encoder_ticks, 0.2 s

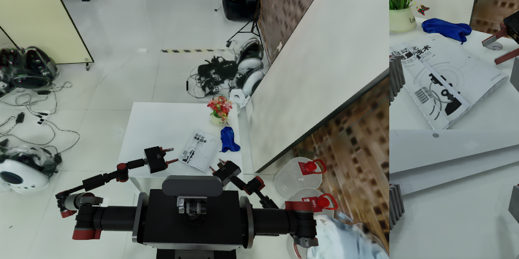R joints 105 -68 -127 -102 21 41 -1, 393 -121 25, 71 49 -51, 62 -78 11, 70. L joints -100 -43 151 -109 42 -9 -75, 400 134 140, 38 -89 -25, -91 -41 6, 70. Camera -123 -14 1216, 55 2 -84, 2 -100 -1
3242,1280,604,882,2291,2516,2040,70,912,1554,3765,813,2531,1942,1195,70

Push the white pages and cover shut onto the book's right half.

3231,1294,610,868,2298,2515,2044,70,907,1560,3767,810,2531,1939,1188,70
